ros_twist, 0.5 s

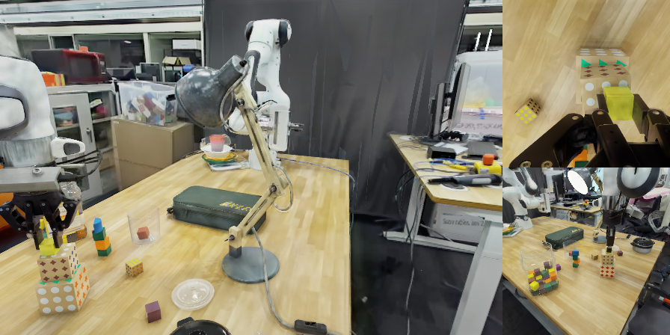R 402 130 150, 0 0 -100, -65 76 0, 29. Camera 145 -471 479, 83 46 -31, 49 -87 2

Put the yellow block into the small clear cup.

twist: {linear: {x: 0.031, y: 0.004, z: 0.046}, angular: {x: 0.00, y: 0.00, z: 0.00}}
gripper: {position: 0.000}
